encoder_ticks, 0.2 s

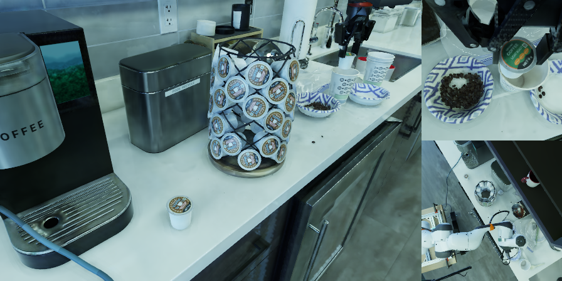R joints -18 31 1 -79 -2 110 -15, 676 -218 180, -2 -2 -100, -4 -100 3, 50. Camera 89 593 426, 73 -41 -54, -47 -88 2
1841,2400,2061,1149,2025,3303,1877,50

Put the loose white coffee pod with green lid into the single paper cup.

1820,2424,2067,1191,2045,3292,1843,48
